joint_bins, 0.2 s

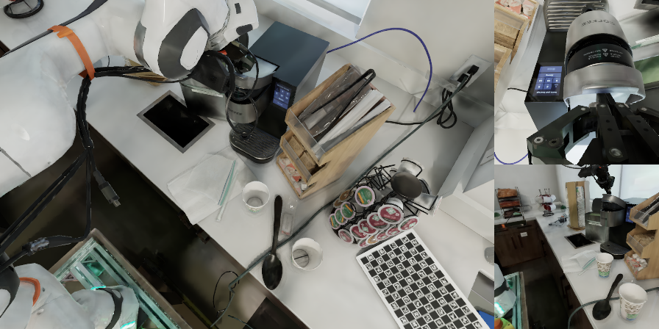R joints -1 2 6 -98 -2 128 1, 687 55 690, 45 2 -89, -7 100 -1, 0. Camera 298 -288 1166, 35 28 -89, 63 -77 0

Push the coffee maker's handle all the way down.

128 125 128 120 128 131 127 0
